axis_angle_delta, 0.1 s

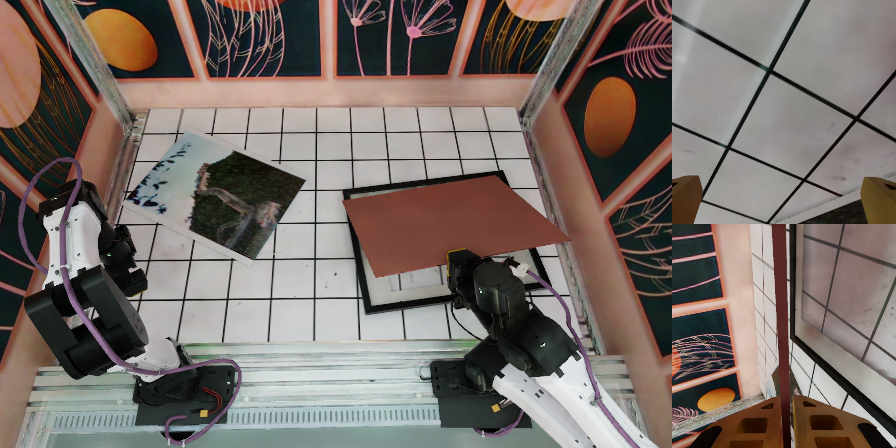R 196 -237 182, 87 20 -46, -46 -7 -89, 3. L 213 417 111, 0 -1 -100, 87 48 0, 78. Camera -165 1 948, 50 -1 -87, -2 -100 0

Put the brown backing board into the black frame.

right position: 0.9 -0.7 -0.4; rotation: -0.01 -0.68 -0.73 4.7; gripper: 0.0
left position: 0.0 0.0 0.0; gripper: 8.0
